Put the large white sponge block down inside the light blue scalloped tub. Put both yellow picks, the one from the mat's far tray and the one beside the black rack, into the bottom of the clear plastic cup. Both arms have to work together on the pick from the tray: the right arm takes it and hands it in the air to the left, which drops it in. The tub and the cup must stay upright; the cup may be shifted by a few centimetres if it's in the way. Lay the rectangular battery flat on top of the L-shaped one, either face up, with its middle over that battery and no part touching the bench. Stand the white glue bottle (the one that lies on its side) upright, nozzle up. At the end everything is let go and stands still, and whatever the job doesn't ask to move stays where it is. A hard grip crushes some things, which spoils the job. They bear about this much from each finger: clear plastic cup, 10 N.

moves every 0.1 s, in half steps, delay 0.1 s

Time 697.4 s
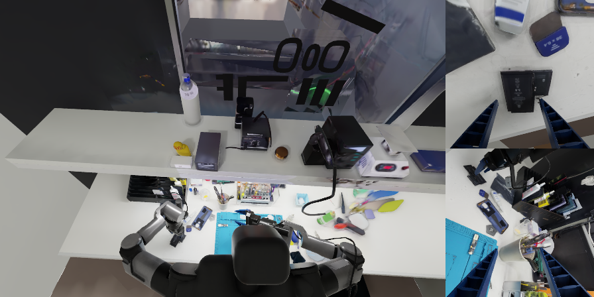C551 R518772343420542542496425566060e630727280 L426820330492598485588500453057e410723291

L537502601506518499500e562532561
L552498604504520500500e577530569
L559494593500522500500e585522570
L561492575498522500500e584514562
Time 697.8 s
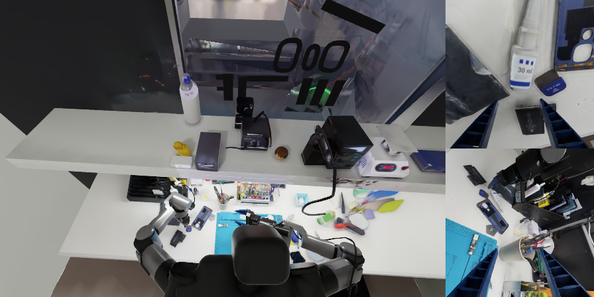C551 R518772343420542542496425566060e630727280 L435820349489599488580501441057e422728302

L553492553496518500500e571508548
L537494531496510498500e547502530
L515496513e519500512
L502498502
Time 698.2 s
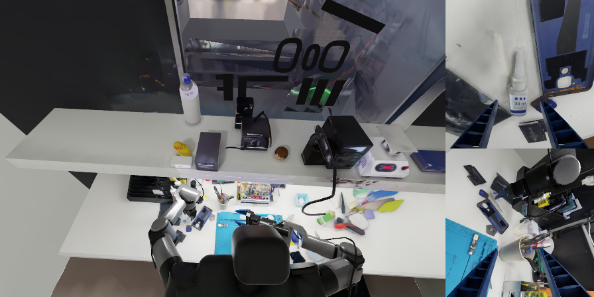C551 R518772343420542542496425566060e630727280 L442819357489598487575500434057e433730309

hold
hold
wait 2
L500508500500502500489
L500514500500504500489
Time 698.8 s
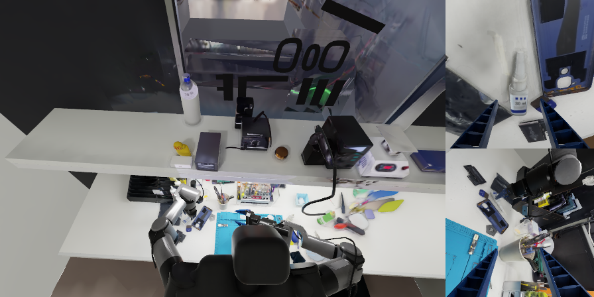C551 R518772343420542542496425566060e630727280 L442819357489598487575500434052e433730309

L500516498500502500494
L500514496
L500512498500502500500
L500512498
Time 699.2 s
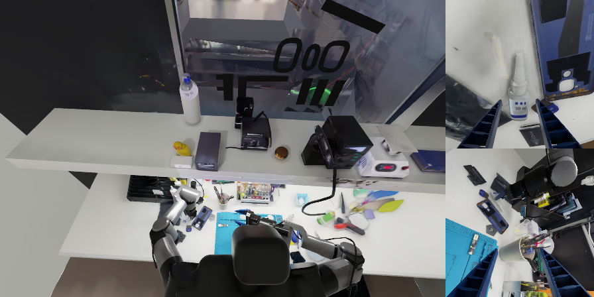C551 R518772343420542542496425566060e630727280 L442821357489598487574500433046e434731309

L498510498
L498510498500502502500
L498510498
L500510498
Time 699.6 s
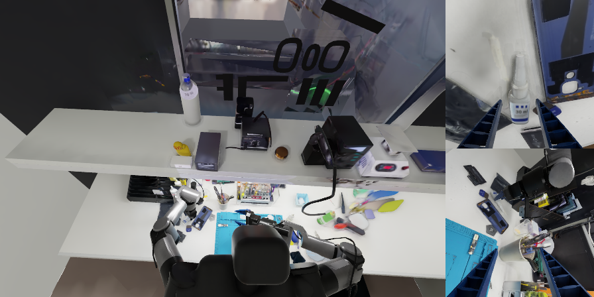C551 R518772343420542542496425566060e630727280 L442823356488598487573500432046e435731309

L500508498
L500508498500502500500
L500510498
L498510498
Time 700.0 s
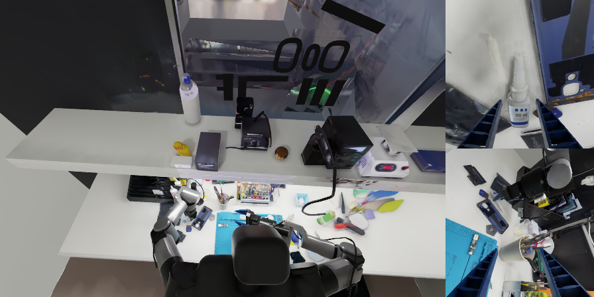C551 R518772343420542542496425566060e630727280 L441824356488598487573500432046e435732309

L500508498500502500500
L500508498
L500510498
L500510498500502500500
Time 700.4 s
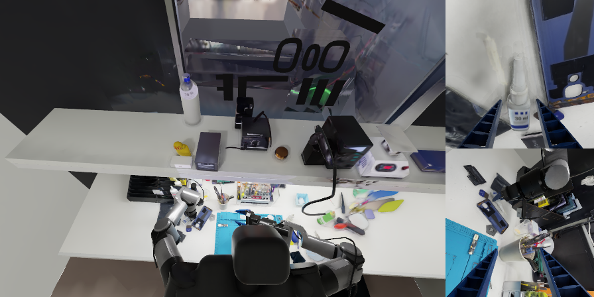C551 R518772343420542542496425566060e630727280 L441826356488599488573500431046e435732309

L498508498
L500504500
hold
hold
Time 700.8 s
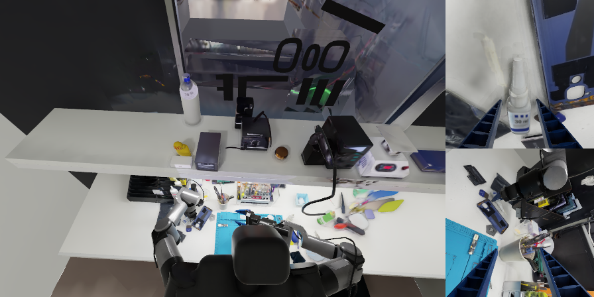C551 R518772343420542542496425566060e630727280 L441827356488598488572500431046e436733309

hold
hold
L500500500500502500473
L500500500500502500473
L500500500500500500485
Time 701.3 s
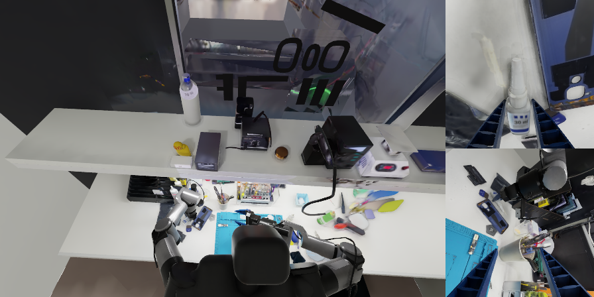C551 R518772343420542542496425566060e630727280 L441827356488598488572500430029e436733309

L500500500500500500491
L500500500500500500491
L500500500500500500491
L500488500
L500476500
L496470500
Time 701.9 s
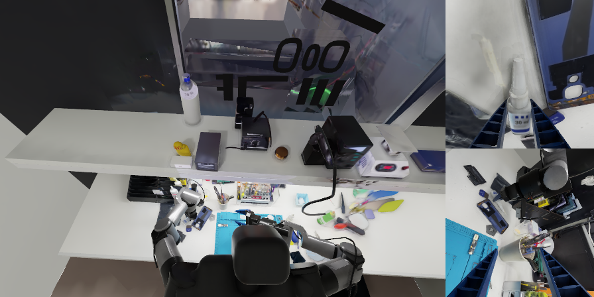C551 R518772343420542542496425566060e630727280 L441825356488598487571500430029e435732309

L498470502
L498470502
L500470502
L498482502
